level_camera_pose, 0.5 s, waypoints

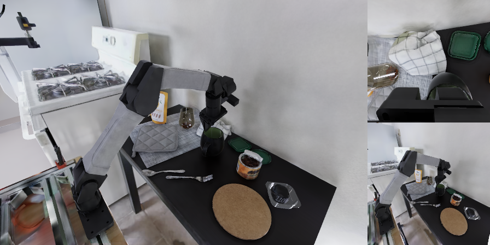R 102 435 616, 14 92 38, 61 22 -76, 4. Camera 539, 0 55 84, 100 -1 0
R525609404514592538561522424004

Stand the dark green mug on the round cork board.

R533588385523591535548521415000
